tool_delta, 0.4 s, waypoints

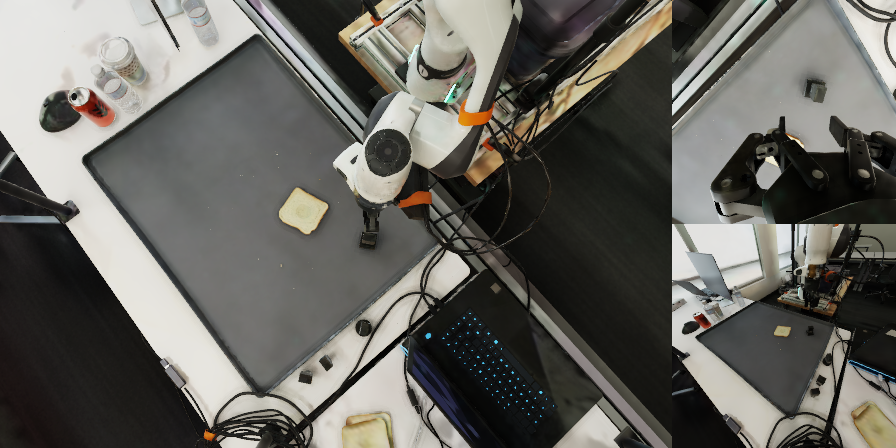R 75 930 233, 1 100 0, -1 0 -100, 60. Camera 1105, 0 98 21, 100 0 0

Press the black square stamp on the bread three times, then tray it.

R512544582500499521499
